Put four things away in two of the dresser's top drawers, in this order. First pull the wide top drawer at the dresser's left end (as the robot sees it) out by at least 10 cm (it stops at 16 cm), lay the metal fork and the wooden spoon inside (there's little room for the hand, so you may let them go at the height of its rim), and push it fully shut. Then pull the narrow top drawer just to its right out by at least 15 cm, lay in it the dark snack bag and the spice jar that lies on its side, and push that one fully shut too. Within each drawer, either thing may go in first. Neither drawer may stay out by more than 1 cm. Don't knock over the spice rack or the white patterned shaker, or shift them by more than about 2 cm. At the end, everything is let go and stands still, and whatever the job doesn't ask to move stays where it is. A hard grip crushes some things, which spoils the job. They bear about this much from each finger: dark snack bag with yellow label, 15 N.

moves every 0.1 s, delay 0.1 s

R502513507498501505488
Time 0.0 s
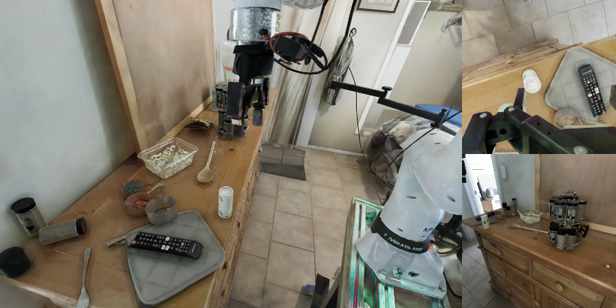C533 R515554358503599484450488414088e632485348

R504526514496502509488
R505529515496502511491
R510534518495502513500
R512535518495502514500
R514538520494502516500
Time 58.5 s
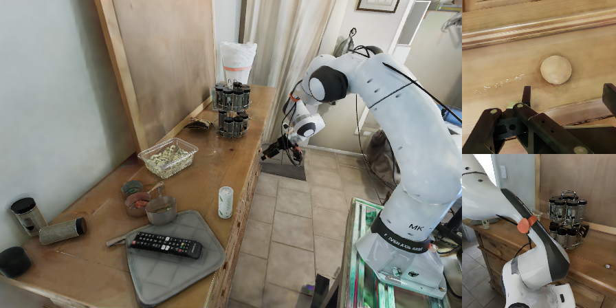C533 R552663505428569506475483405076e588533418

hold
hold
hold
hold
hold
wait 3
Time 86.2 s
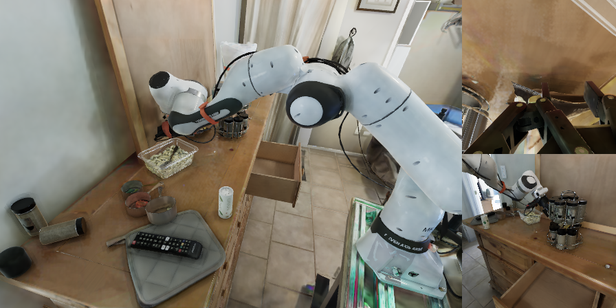C533 R458617476510582557401510503041e556537385

R507481482
R508471485
R511469487494501506536
R513472487490500512536
R516481487486499518533
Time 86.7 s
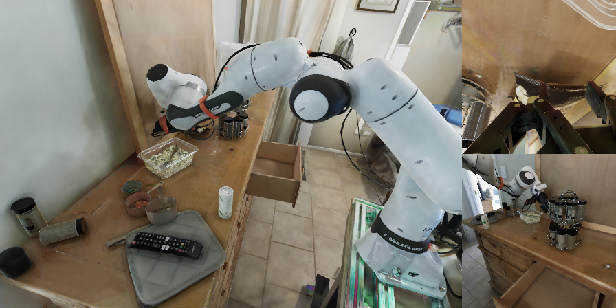C533 R457610474506583555400505504053e559531385

R519489488483499521525
R522494486482498522516
R522496484483498522508
R519497481487498516500
R518496479488497515500
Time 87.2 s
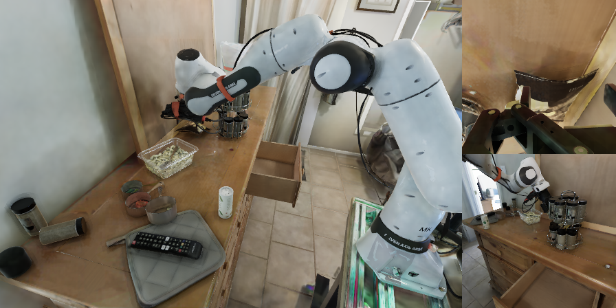C533 R461607476485590541402481506078e569520389

R515496477488497517500
R513496479490497514500
R515495484492498512500
R514494485492498511500
R510495485494498508500
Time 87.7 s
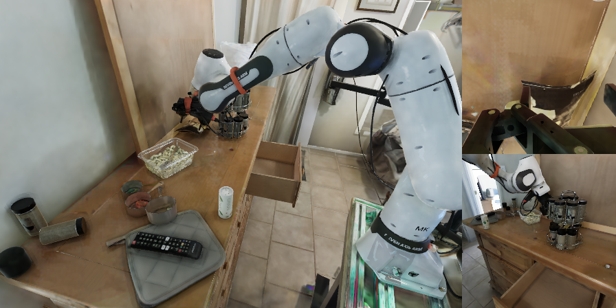C533 R463607473467590529407463509078e577513392

R509495486497498505500
R507495487499498503500
R505496486
R505496487
R505496489
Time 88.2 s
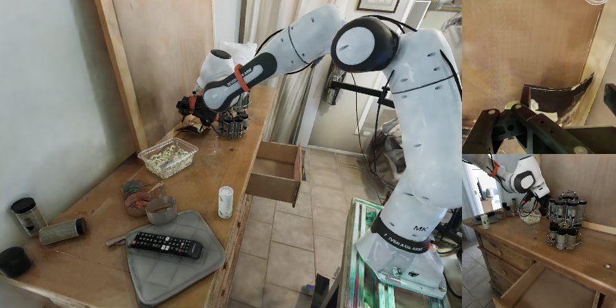C533 R464607472463589527409460509078e580511392

R506496491
R506497494
R504499497
hold
hold
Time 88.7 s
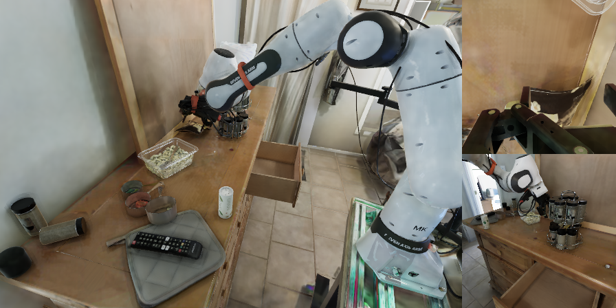C533 R466605470463589526409459508078e581509391

R498502501
R497501502
R497501502
R497501502
R497501502
R497501502
R497501502
R497501502
R497501502
R497501502
R498501502
R498501501
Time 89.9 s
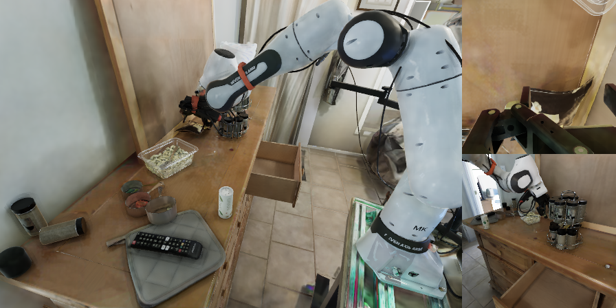C533 R466606470462589526409459508078e581509391

hold
hold
hold
hold
hold
R501499507503502495460
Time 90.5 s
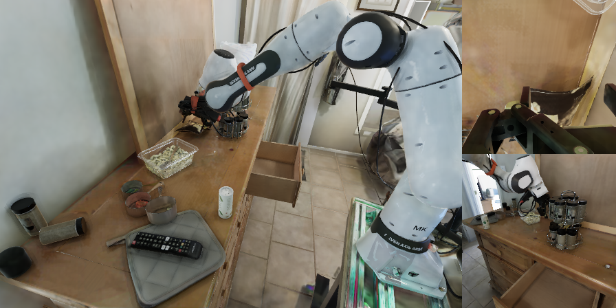C533 R465606470462589526409459508078e580510391

R501499515507503491460
R502499526512506485460
R501499533515508481466
R499498537517509479475
R498497541518510478484
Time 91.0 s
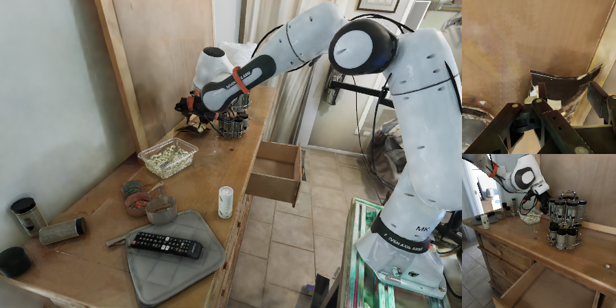C533 R467606477478590537404473508039e575514390

R498496544519510478493
R498496546520510479500
R498499551521509481500
R498503554522508484500
R499507555521506489500
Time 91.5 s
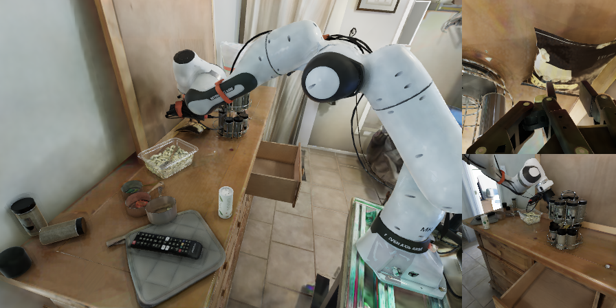C533 R467607491504583555401496513031e564528390

R500509553520505492500
R502510547517504495500
R502509541515503496500
R501507530511503498500
R500506523508502499500
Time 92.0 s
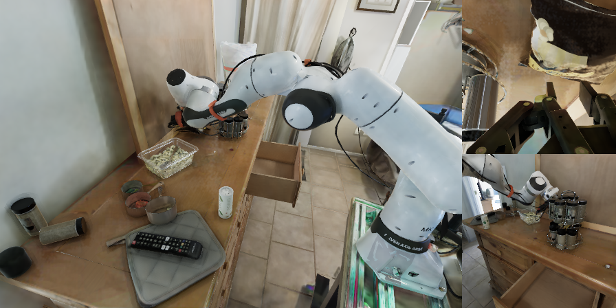C533 R468615505511574567401501515031e558544393

R500503517506502500500
R501500514506502500500
R502499511505502500500
R503501509505502500500
R503502508504502500500
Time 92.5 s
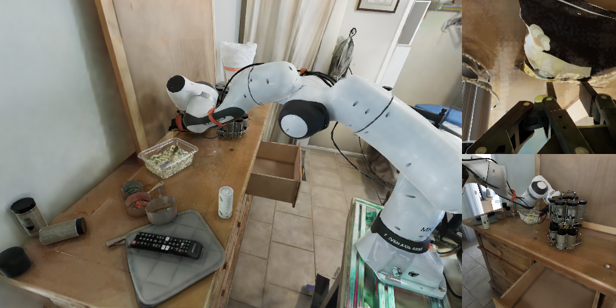C533 R467617507511572568401500515031e557549395

R503504508504502499500
R503506508504501499500
R504508507503501499500
R504509504
R504511502501502500500
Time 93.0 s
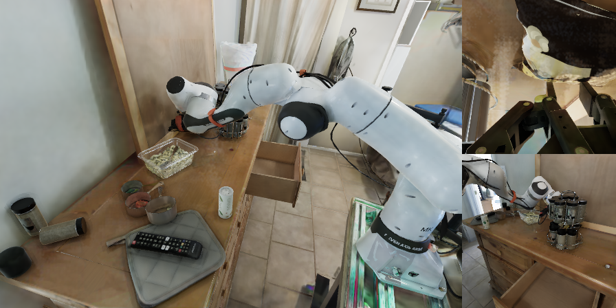C533 R467617508511571569401500515031e557550395

R503511498499502500500
R502511495497502500500
R501511489494502501500
R501511484491502501500
R500511480488501501500
R501510476486501501500
R501509474485501501500
R502508473485501500500
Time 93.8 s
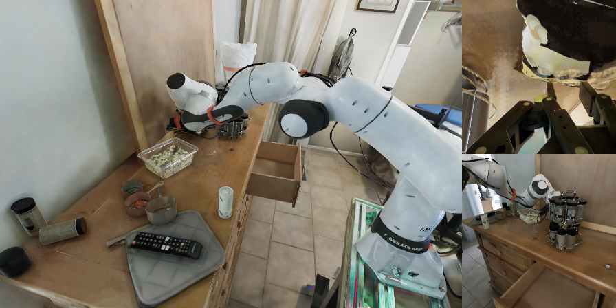C533 R466619504509577563401498516031e558550396

R503507472487501499500
R503507472488501499500
R503507471491501498500
R504507471492500498500
R505506470494500498500
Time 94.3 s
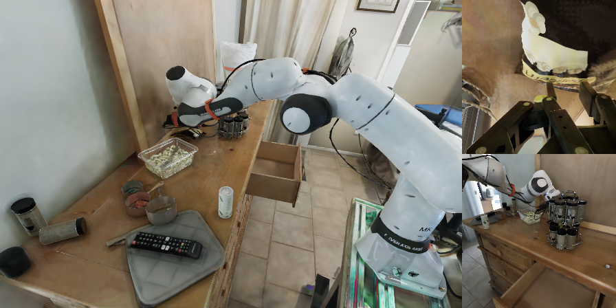C533 R463619497506584554401497516031e558547395

R507506469494501497500
R507506469495501497500
R508506471496501497500
R510495476496502498500
R512485480497502498500
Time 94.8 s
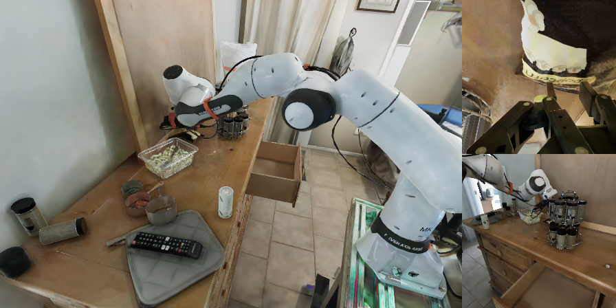C533 R461619490506586551401498514031e558543393

R514473484497503499540
R515462486498503500540
R515464480495504507540
R515471472492504513535
R515481465489504519526
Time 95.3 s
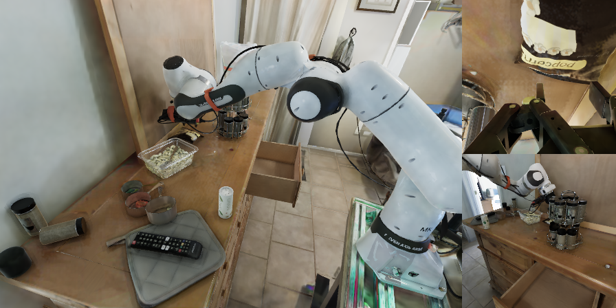C533 R461611487502587549401494515056e560536392

R518488464489504520518
R521492469491504516509
R521494470492504513500
R519495471492503512500
R516495473493503511500
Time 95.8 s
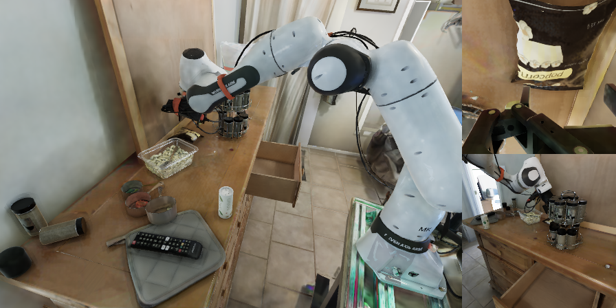C533 R461608479482590539406473519078e569521390

R516494477494503510500
R516494481495503508500
R515494482495503508500
R514494482495503508500
R513494482495503508500
